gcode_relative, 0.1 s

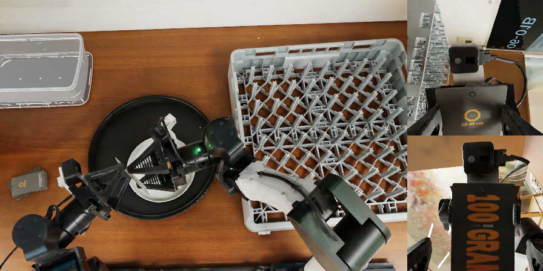R 203 131 246, -31 95 3, -11 0 -99, 78. L 210 165 241, 70 -71 0, 6 6 100, 48. Camera 23 -7 900, 37 1 -93, -3 -100 -2

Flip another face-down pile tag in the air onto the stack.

T1 G91 G1 X-0.1 Y-0.1 Z-0.4 A0.0 B0.0 C0.0 S78.0
T2 G91 G1 X0.0 Y0.0 Z0.0 A0.0 B0.0 C0.0 S46.1
